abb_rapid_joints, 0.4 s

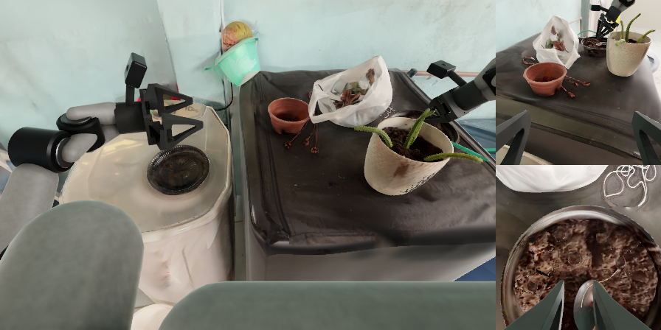R joints -67 49 -61 -49 46 29 -48, 611 -415 88, 43 27 -86, 51 -86 -1, 24. L joints 13 45 32 -135 46 31 -67, 480 174 195, 36 -92 -14, -93 -37 0, 89. Torso joints 709. Base. Camera 62 59 472, 70 1 -72, 0 -100 -1
T_ROB_R: MoveAbsJ [-66.8,48.8,-60.7,-49.1,45.7,29.4,-48.3], vmax, fine, tool0;
T_ROB_R: g_MoveTo 24.4;
T_ROB_L: MoveAbsJ [13.2,44.5,32.3,-135.5,46.0,31.4,-66.9], vmax, fine, tool0;
T_ROB_L: g_MoveTo 89.1;
Set_torso [708.9];
Set_base [0.0,0.0,0.0];

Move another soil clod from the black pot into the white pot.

T_ROB_R: MoveAbsJ [-65.6,46.7,-59.7,-47.7,45.0,29.3,-47.5], vmax, fine, tool0;
T_ROB_R: g_MoveTo 25.9;
T_ROB_L: g_MoveTo 89.0;
